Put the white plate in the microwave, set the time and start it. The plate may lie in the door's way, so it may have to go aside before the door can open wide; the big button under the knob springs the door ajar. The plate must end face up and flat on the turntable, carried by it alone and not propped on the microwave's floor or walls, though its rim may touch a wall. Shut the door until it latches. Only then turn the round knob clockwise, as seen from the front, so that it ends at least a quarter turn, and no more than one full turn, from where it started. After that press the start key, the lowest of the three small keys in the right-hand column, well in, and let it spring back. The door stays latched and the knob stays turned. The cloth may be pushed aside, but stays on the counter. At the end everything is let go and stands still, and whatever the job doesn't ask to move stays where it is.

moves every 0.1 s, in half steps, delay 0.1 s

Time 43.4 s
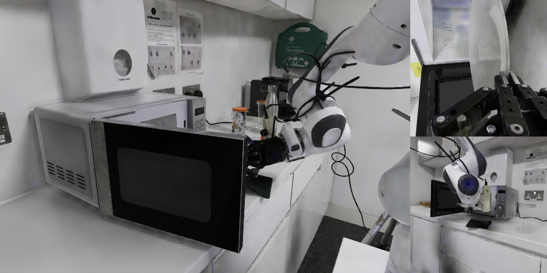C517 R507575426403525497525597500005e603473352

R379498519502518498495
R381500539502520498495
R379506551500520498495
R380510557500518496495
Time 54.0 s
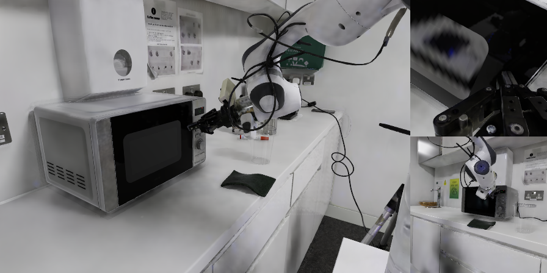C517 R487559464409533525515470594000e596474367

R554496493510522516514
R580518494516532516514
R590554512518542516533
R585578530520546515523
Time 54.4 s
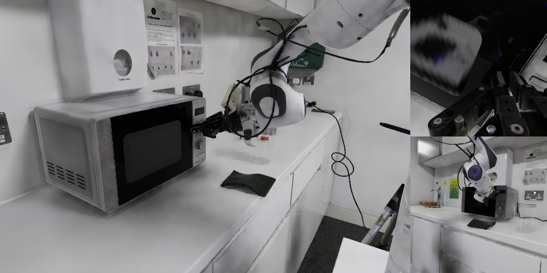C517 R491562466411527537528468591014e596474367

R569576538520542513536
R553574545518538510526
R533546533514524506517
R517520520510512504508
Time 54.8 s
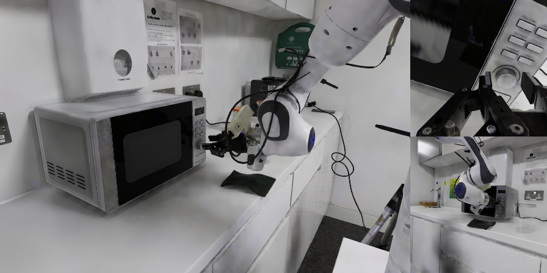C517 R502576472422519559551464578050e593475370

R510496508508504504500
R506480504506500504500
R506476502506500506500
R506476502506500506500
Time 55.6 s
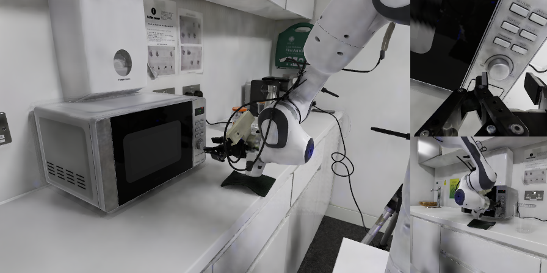C517 R502576474423515562553462576050e591476372

R504496490
R504498494
hold
hold
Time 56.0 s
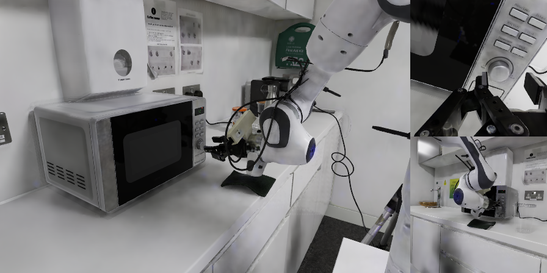C517 R503576473423515561553462576050e592476371

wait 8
R488506510
R478510517
R467514525498498498494
R459518531498498498494
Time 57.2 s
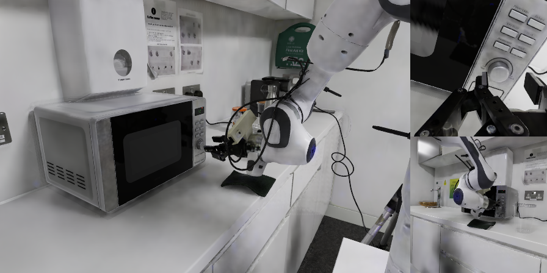C517 R502575473422514561553462576049e591476372

R453524535498498498492
R451528537
R461526531
R471520525
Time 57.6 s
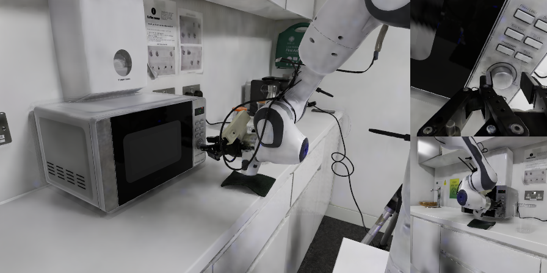C517 R498577476422515561552461576041e588477374

R480516517
R484510514
R486508510
R488508510
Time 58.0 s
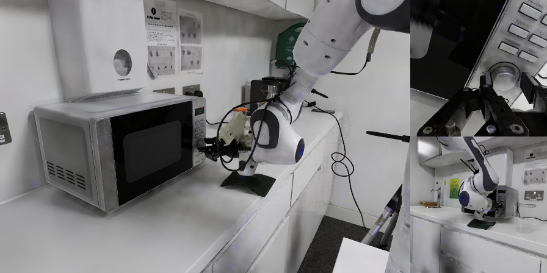C517 R497578478422515560551461576041e586478376

R488508508496500502460
R492508506496500500460
R494506502496500500463
R496504502498502500468
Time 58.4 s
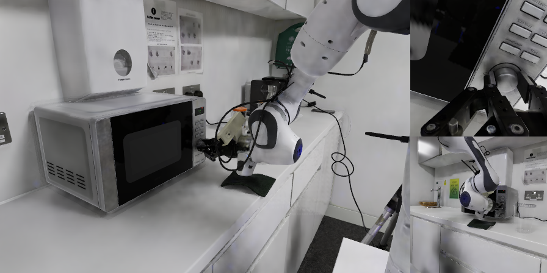C517 R496578478422515560552462577032e585478377

R496504502498500500468
R496504502498500500468
R496504502
R496504502
R496504502
R496504502
R498504502480500513490
R500504500461500525490
R500504500441500542490
R500504498429498554490
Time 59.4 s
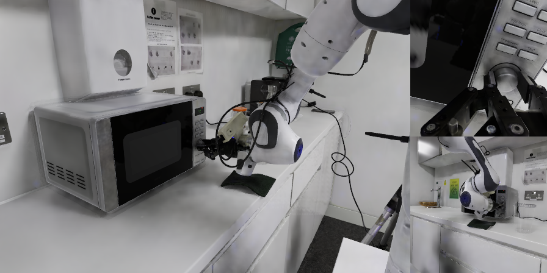C517 R496578478421515559555475580032e585478377

R500504498424500564490
R500504498422500570490
R500504498424502574490
R500504496422504576490
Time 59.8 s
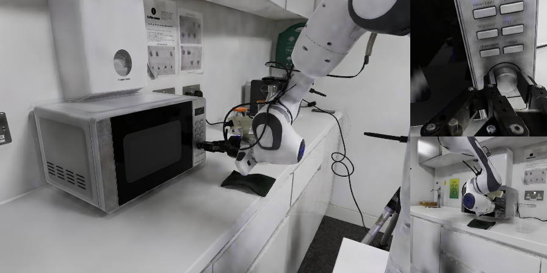C517 R496578478417511555556523580032e585479379

R500504496422506574490
R500504496420508572490
R502504494416508568490
R502504494414506566490
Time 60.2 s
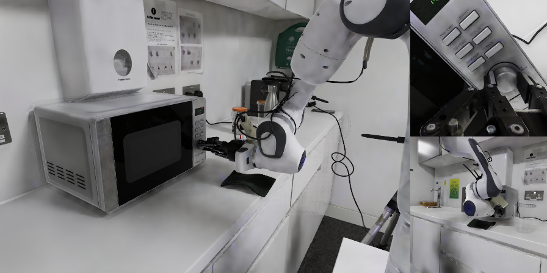C517 R496578479417502556538575554032e584480381

R502502492412504564490
R502502492412502564490
R504502492420502556490
R504502490431502550490
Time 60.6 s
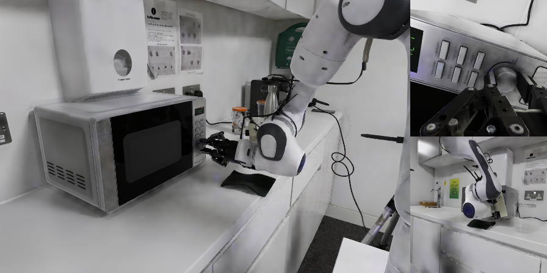C517 R496578479417501557510598514032e584481382

R504500490455500533490
R504500490475500519490
R504500490490500510490
R504500490
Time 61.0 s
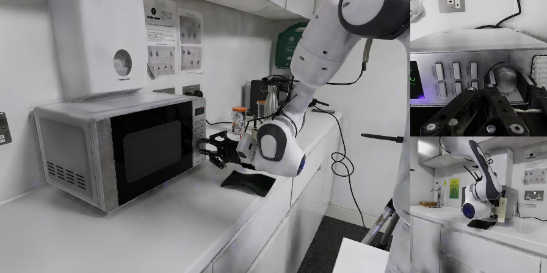C517 R496578479418501557498600495032e584481383

R506500490500500502514
R508500488
R510500486500500502511
R514500486500500500505
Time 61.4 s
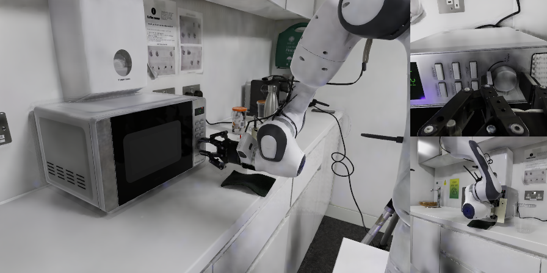C517 R496578478417500556496600494045e584481383

R524496487500502496500
R532492485500502492500
R547486475500500484500
R559480466501500474500
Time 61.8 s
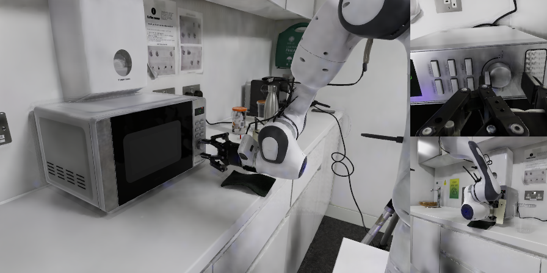C517 R497580477418502557497600493043e585480381

R553478465501500476500
R543474471502500484500
R532456485506500490500
R526446497506498490500
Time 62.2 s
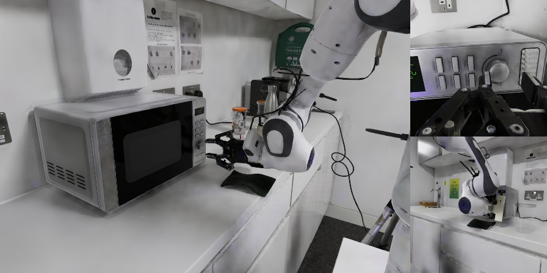C517 R501578474418509557505600491043e589478377

R518440512508498492460
R511434526508500496460
R509448524504500496461
R510466518502500496471
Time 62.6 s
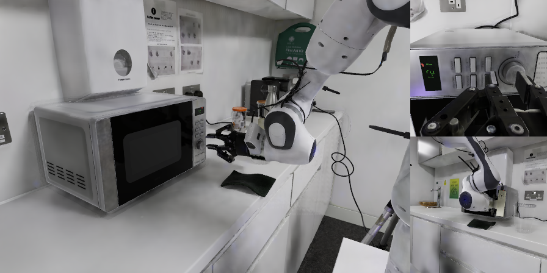C517 R502571477418507557505600495019e591476374

R510482508500500496481
R512488504500500496491
R512490502
R512490502
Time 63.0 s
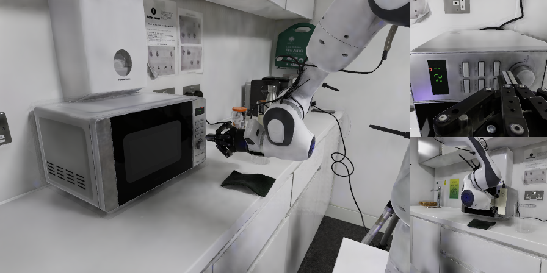C517 R502570477418507557506600495000e592476373

R512488502
R510488502
R506490500
R502496498
